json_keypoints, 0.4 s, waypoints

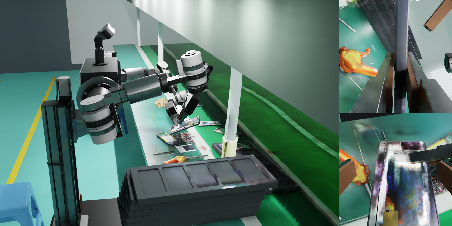R 386 -41 212, -42 23 -88, 20 97 16, 74. L 374 5 152, -4 -100 -9, -45 -6 89, 8. Camera 84 -1769 878, 13 93 -34, 99 -14 0
{"right": {"points": [435.5, -69.0, 317.9, 376.2, -86.4, 204.8, 395.2, 4.4, 220.0]}, "left": {"points": [379.5, 124.7, 162.8, 367.9, 4.5, 164.5, 380.3, 6.1, 139.8]}}

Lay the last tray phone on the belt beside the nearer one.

{"right": {"points": [434.6, -70.9, 320.7, 375.5, -88.2, 207.5, 394.5, 2.6, 222.8]}, "left": {"points": [386.6, 132.0, 162.1, 376.7, 12.0, 160.3, 385.7, 13.2, 142.5]}}
